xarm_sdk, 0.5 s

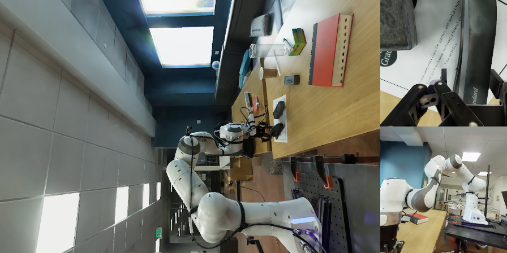R 391 543 30, 0 1 -100, -95 -33 -1, 57. Camera 208 -823 499, 16 99 5, 0 5 -100
arm.set_servo_cartesian([391.4, 543.4, 29.6, -179.6, 0.4, -71.0])
arm.set_gripper_position(546)

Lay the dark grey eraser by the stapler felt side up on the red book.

arm.set_servo_cartesian([439.4, 502.0, 103.2, -180.1, 16.3, -70.1])
arm.set_gripper_position(792)
